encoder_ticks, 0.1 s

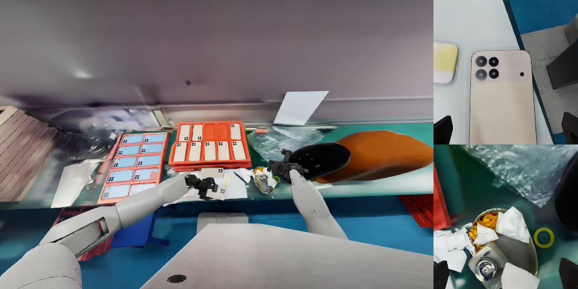R joints 21 -24 4 122 -70 -54 -59, 411 -297 240, 46 -12 -88, -26 -96 0, 89. L joints 15 49 -67 -97 -2 7 44, 301 85 79, -15 -59 -79, -97 24 0, 89. Torso joints -122. Base. Head 0 60. Camera 161 58 928, 51 0 -86, 0 -100 0
2286,1779,2088,3433,1246,1429,1372,89,2222,2602,1291,949,2022,2133,2552,89,-122,0,0,2048,2048,2730

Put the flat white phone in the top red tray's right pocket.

2286,1779,2088,3433,1246,1429,1372,89,2219,2597,1291,959,2022,2129,2545,89,-122,0,0,2048,2048,2730
